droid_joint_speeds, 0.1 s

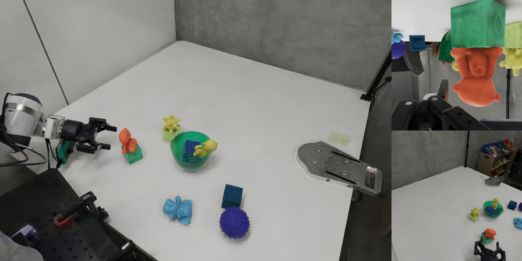R joints 88 63 -24 -110 -47 114 161, 401 268 98, 66 -72 -22, 74 67 4, 84. Camera 146 -377 718, 53 51 -68, 69 -72 1

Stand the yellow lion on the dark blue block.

[0.08, -0.55, -0.15, -0.27, 0.29, -0.12, -0.58, 0.04]
